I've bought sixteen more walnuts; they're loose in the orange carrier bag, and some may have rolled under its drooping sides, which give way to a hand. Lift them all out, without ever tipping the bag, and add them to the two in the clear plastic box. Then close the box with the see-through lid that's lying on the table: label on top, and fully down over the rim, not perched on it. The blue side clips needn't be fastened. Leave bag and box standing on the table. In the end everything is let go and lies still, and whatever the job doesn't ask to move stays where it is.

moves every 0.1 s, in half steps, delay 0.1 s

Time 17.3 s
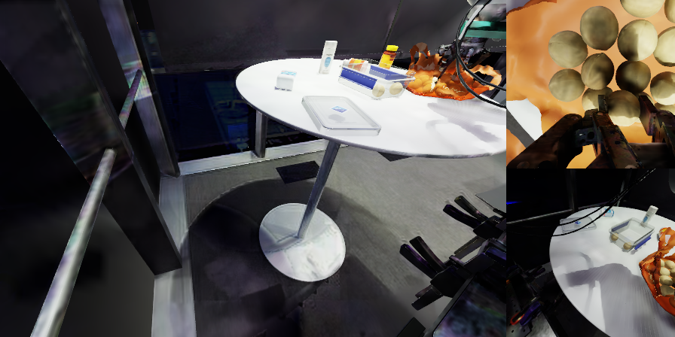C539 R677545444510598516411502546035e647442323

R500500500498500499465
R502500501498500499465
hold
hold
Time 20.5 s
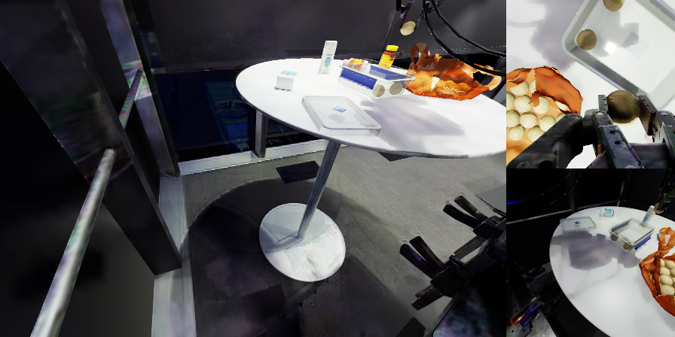C539 R619510439504600503417502556035e632439318

R442552514497510505490
R452566514497512505490
R454582513498512507490
R465566514500510506490
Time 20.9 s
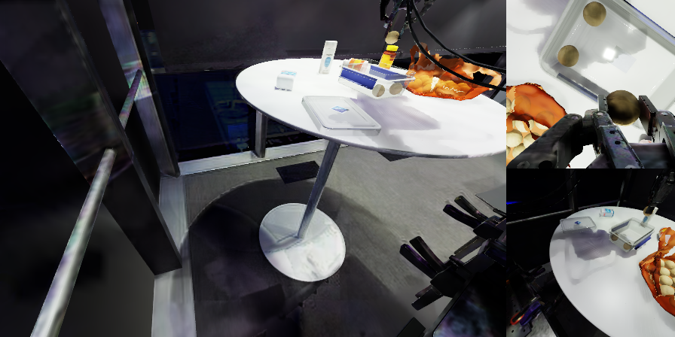C539 R611517439503600500418503557035e630443321

R474574518502510506490
R482580518504508505490
R486588516504508507490
R487578514504508507490
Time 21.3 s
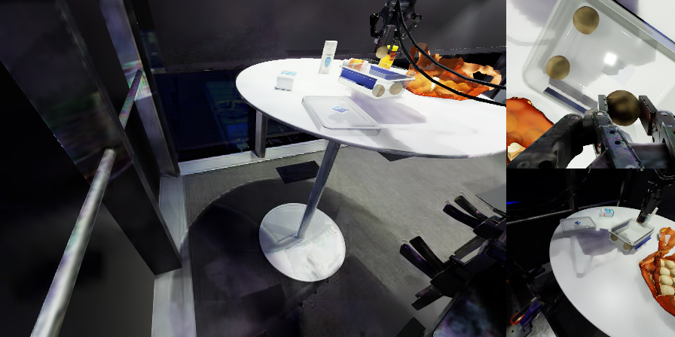C539 R608528439503600498419503558035e628447323

R490572509504508505490
R490562507504508505490
R490554507504508505490
R489548505504508507490
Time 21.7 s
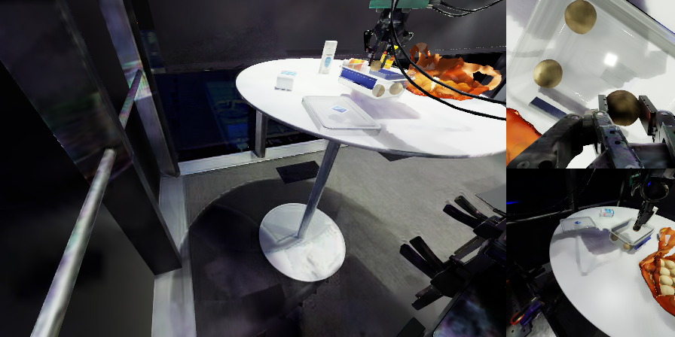C539 R608538440503600498419504559035e627450325

R491542507504508507490
R491536505504506507490
R491532505504506505490
R491530505504506505490
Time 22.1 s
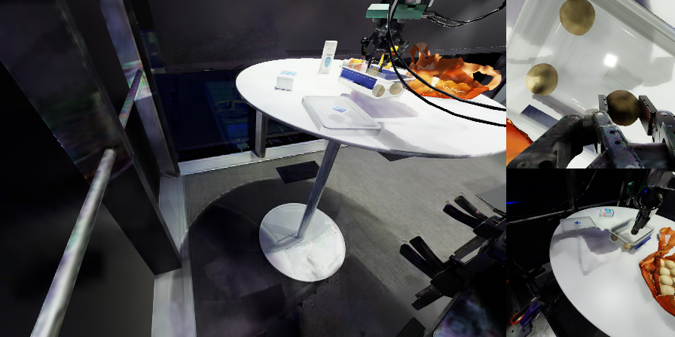C539 R608543440503600498419503559035e627451326

R491530507505506505490
R493532506505506505490
R493526506504506505490
R493520504504506505490
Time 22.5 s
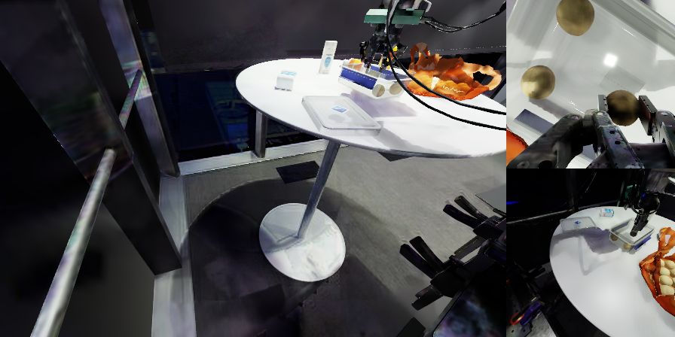C539 R608545440503600498419503559035e627452326

R491514505504506505490
R491510507504506507490
R491510507504506507490
R491510507504506507490
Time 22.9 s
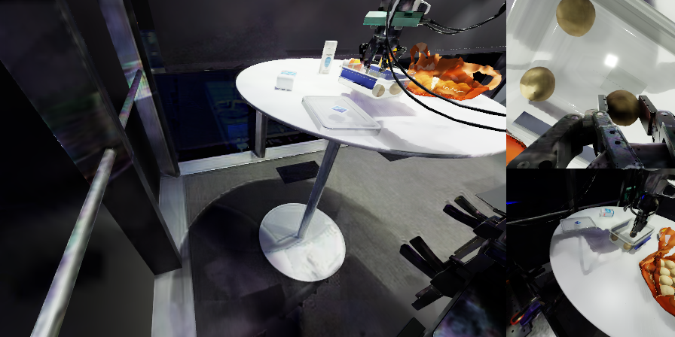C539 R608546440502600498420503559035e627452326

R495510504504506505490
R496508501
hold
hold
